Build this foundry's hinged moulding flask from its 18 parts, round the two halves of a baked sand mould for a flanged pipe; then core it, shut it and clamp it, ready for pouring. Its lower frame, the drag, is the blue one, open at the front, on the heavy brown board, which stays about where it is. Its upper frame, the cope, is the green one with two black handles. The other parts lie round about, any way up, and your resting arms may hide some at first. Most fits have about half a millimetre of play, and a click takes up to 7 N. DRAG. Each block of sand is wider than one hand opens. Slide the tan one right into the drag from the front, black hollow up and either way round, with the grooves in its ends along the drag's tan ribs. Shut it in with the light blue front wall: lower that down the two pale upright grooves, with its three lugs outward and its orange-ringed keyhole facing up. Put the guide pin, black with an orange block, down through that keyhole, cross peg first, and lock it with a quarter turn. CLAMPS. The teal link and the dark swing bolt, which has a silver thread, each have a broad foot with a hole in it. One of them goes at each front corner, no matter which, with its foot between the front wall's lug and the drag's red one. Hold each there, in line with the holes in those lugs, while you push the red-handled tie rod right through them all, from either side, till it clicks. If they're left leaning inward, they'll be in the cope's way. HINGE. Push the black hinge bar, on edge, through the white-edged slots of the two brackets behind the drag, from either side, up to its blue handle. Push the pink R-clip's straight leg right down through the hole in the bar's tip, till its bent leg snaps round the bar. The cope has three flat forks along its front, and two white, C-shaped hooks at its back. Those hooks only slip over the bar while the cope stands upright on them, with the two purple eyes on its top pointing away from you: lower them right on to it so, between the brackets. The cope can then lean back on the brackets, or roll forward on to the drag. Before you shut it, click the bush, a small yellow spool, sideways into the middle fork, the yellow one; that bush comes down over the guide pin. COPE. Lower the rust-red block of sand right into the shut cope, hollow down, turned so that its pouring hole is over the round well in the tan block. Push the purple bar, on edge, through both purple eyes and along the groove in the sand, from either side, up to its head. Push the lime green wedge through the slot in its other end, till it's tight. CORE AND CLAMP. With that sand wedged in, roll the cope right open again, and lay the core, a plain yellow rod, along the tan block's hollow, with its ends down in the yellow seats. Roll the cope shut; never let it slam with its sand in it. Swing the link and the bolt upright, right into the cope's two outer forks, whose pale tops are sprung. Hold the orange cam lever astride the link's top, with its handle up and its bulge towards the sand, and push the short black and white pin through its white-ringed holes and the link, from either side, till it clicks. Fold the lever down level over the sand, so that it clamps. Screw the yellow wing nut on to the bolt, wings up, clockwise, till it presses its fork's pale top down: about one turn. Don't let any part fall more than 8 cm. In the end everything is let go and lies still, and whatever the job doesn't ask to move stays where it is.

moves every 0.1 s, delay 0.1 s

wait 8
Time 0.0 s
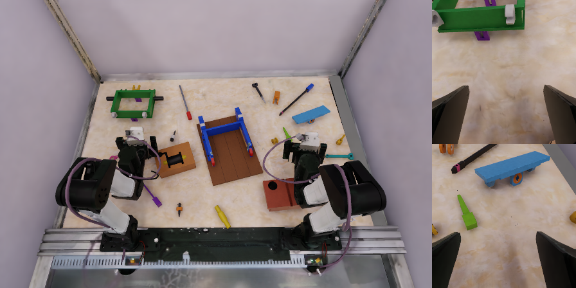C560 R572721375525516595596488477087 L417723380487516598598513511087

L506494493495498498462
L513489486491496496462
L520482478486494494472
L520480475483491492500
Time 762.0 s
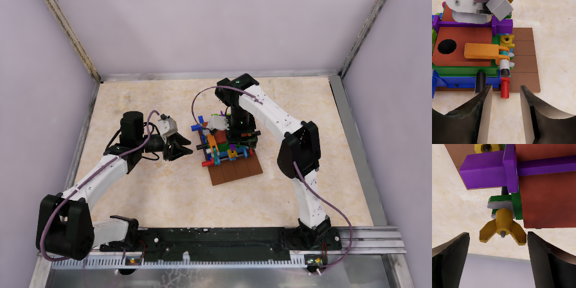C560 R520708368506600493493507600067 L469696355594524526527497404032

R493495506505498504500
R494495504504499503500
R497498502
hold
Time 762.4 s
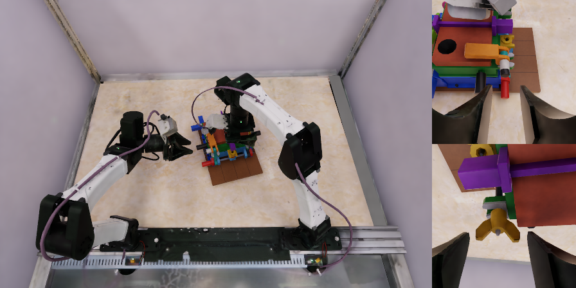C560 R518707369502600498491502600067 L469696355594524526527497404032

R500503500
R501503499
R501502499
R501502499
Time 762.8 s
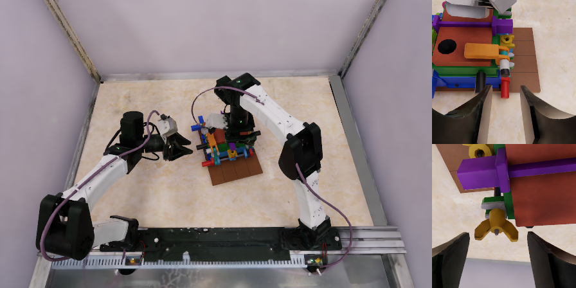C560 R518707369502600498491502600067 L469696355594524526527497404032

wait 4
R501501500499506499500
R502501501499512499500
R501501501500512499500
R501501503500510500500
R500502502500507499460
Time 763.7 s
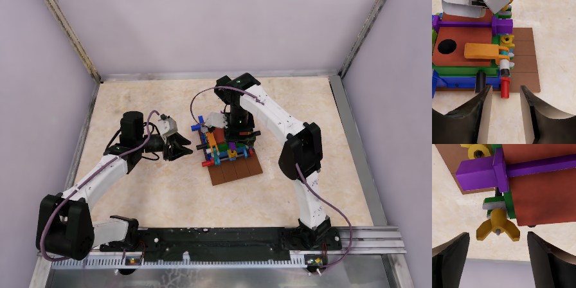C560 R518706369502600499496501600067 L469696355594524526527497404032

R500502503500505499460
R500502503500504500460
R501502504500503500460
R500502504500502500460
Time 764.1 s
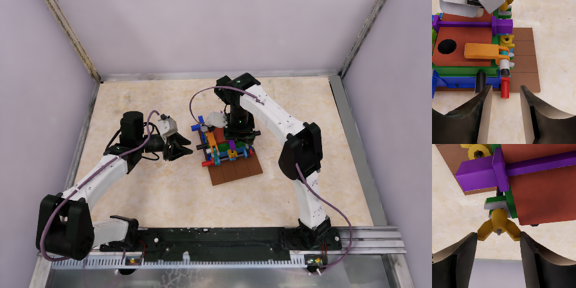C560 R518706369502600498499502600049 L469696355594524526527497404032

R500502503500502500460
R501502503499509499490
R501502502499516499490
R501502503500523499490
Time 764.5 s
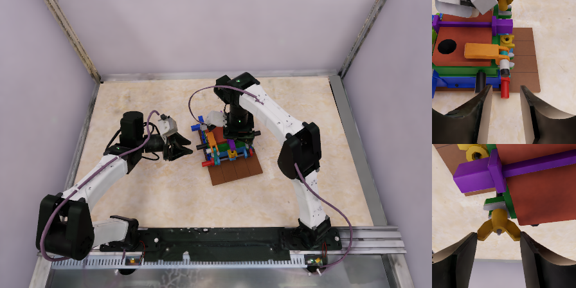C560 R517706369503600498503502600049 L469696355594524526527497404032

R501502503500526499490
R502502503500527499490
R502502503500528499490
R501502502501528499490
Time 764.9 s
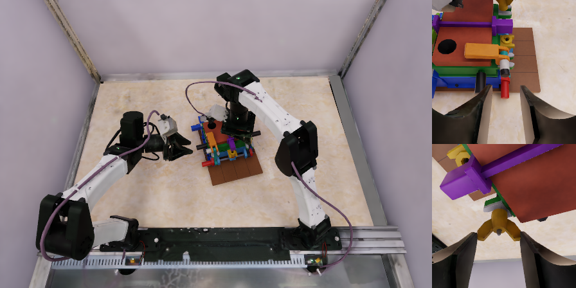C560 R517707370503600497527502596049 L469696355594524526527497404032

R501502502501529499490
R501502502500529498490
R501502502500529498490
R501502502500529498490
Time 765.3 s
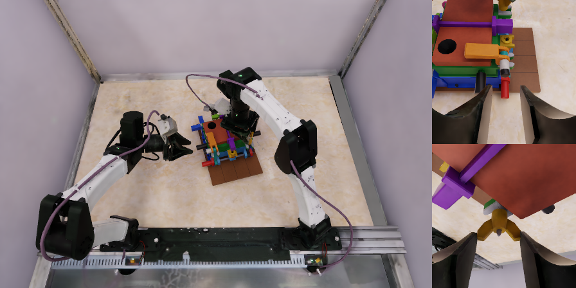C560 R518707371504600496552501586049 L469696355594524526527497404032

R501502502501528498490
R501502501501528498490
R501502501500528498490
R501502501500529498490
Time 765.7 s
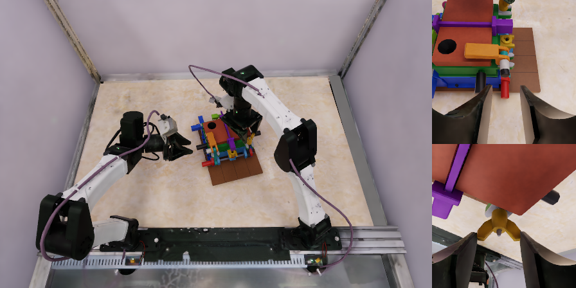C560 R518707371504600495573500569049 L469696355594524526527497404032

R502502502500529499490
R502502501500529498490
R502502501500529498490
R501502500500529498490
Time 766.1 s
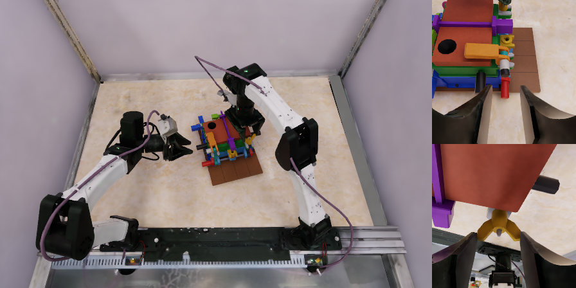C560 R518707372504600494590499544049 L469696355594524526527497404032

R501502500500529498490
R501502500500529498490
R502503500500529499490
R502503500501529499490
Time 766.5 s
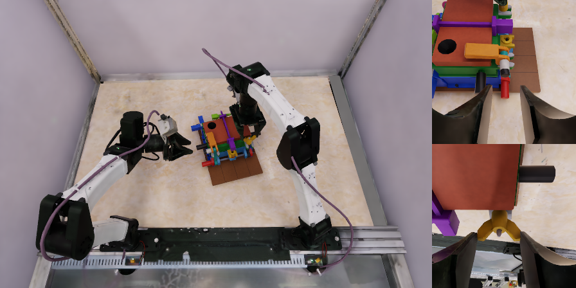C560 R519707373504600493598498521049 L469696355594524526527497404032

R501502500501529499490
R500502500502528499490
R500502501502528499490
R501502500502529499490
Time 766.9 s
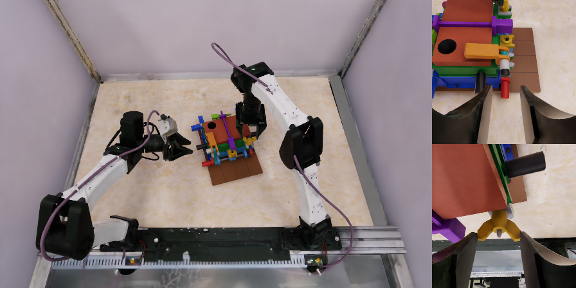C560 R520707373503600491599496491049 L469696355594524526527497404032

R501502500502529498490
R500502500502529498490
R500502500502529498490
R500502500502529498490
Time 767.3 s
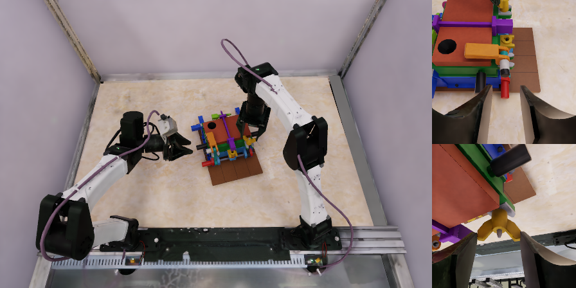C560 R520707373502600491594495468049 L469696355594524526527497404032

R500502500502529499490
R500502500502529499490
R500502500502529499490
R500502500502529499490
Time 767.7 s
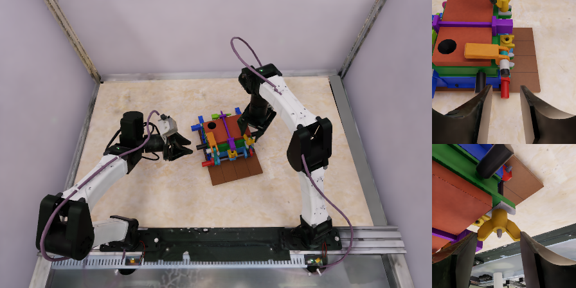C560 R521707373502600490582493444049 L469696355594524526527497404032

R500502499502529498490
R499502499502530498490
R499502499502530498490
R500502499502530499490
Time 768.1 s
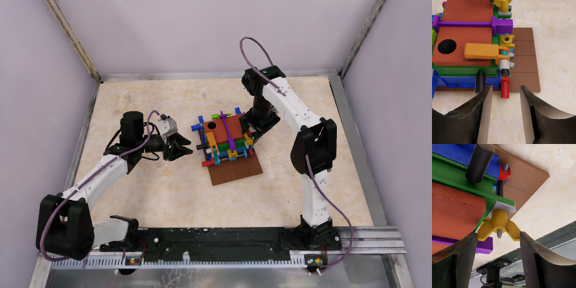C560 R522707372501600490564492423049 L469696355594524526527497404032

R500502500502530499490
R499502499502529499490
R498502499502529499490
R498502499502529499490
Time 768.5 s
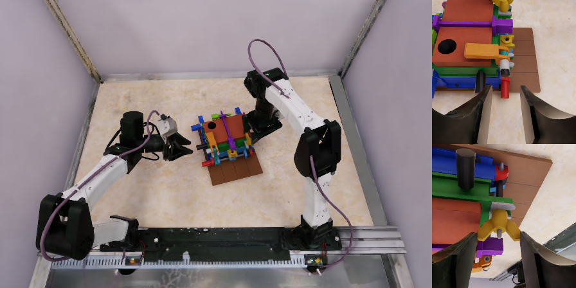C560 R523707372500600490541491409049 L469696355594524526527497404032

R498502499502529499490
R498502499502529499490
R498502499502529499490
R498502499502522499490
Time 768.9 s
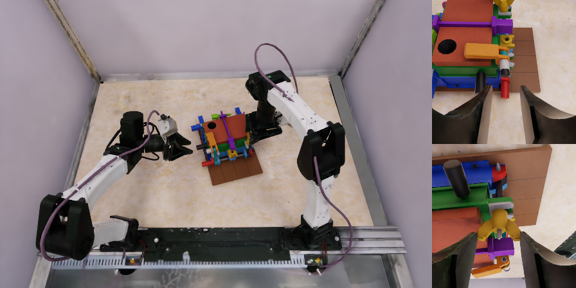C560 R523707371499600490515490402049 L469696355594524526527497404032

R498502500502514499490
R498502500502507499519
R498502500503503499519
R498502500503502499518
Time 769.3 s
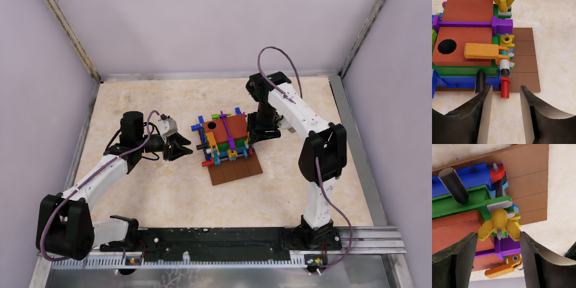C560 R523707371498599490500490400057 L469696355594524526527497404032

R499502498
R500500495
R502497497
R503495498
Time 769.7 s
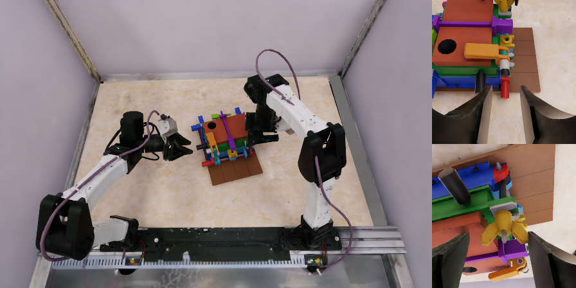C560 R522709372498600491498491400067 L469696355594524526527497404032

R503494499501491500500
R503496500500484501500
R503499500499477501500
R502499502499473501500
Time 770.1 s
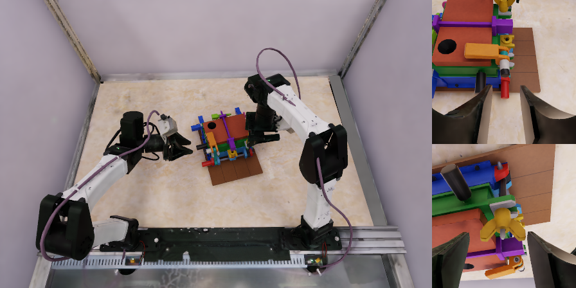C560 R522708372498600493504494400067 L469696355594524526527497404032

R501500502499471501500
R502503502498470500500
R503507500496469499500
R503509500495469498500
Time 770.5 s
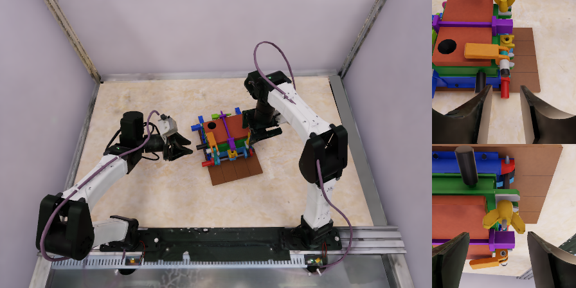C560 R521705372497600497528498404067 L469696355594524526527497404032

R503509500495468498500
R503508500495468499500
R503508499496468499500
R503507500496469499500
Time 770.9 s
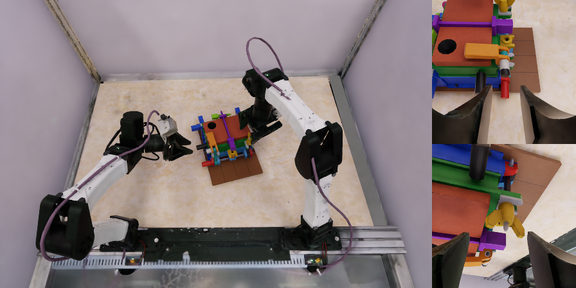C560 R521706373498600496552498415067 L469696355594524526527497404032

R503507499496469499500
R502507500496469499500
R502508500495468499500
R501508499495468499500
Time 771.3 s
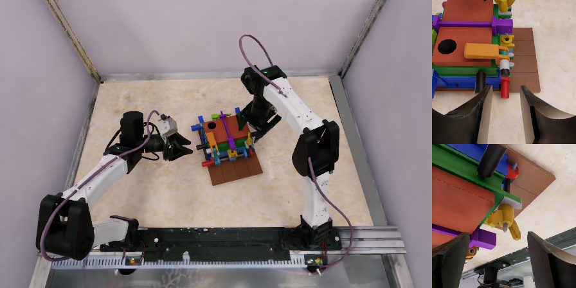C560 R521705374499600496574498433067 L469696355594524526527497404032

R500508499496468499500
R500509497496468499500
R500508498496468499500
R500508500496468499500
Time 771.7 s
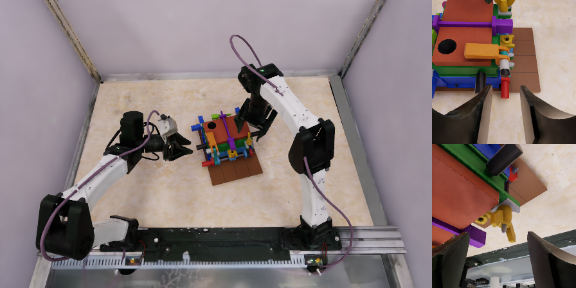C560 R520705373500600496588498452067 L469696355594524526527497404032

R500508500496468499500
R501509500496468499500
R501508499496468499500
R500508500496468499500
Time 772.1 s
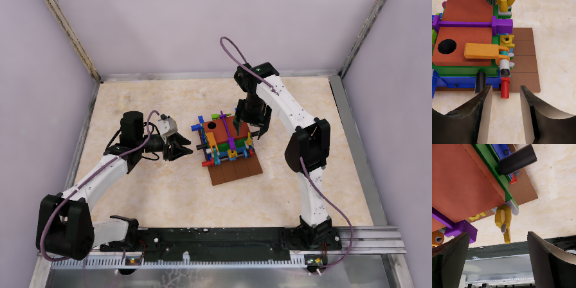C560 R519705373501600497597498477067 L469696355594524526527497404032

R500508500496476499500
R500509500496483499500
R501509499496490499500
R501509500496493499500
